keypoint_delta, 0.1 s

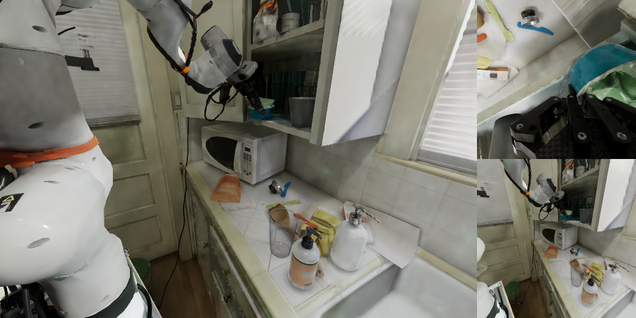R 102 107 822, 58 76 30, -3 -34 94, 10. Camera 511, 0 37 93, 100 0 0

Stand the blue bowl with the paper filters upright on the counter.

R497486496499496507500503489
